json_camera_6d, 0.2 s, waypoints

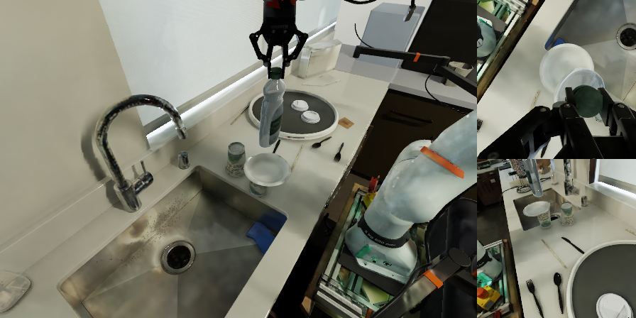R 92 -210 563, 0 91 41, -100 -2 4, 28. Camera 824, 0 -73 -68
{"arm": {"position": [0.092, -0.210, 0.563], "rotation": [-0.049, 0.413, -0.909, -0.999, -0.021, 0.044], "gripper": 0.028}}

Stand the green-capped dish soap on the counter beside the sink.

{"arm": {"position": [0.145, -0.190, 0.557], "rotation": [-0.018, 0.424, -0.905, -1.000, -0.014, 0.013], "gripper": 0.000}}
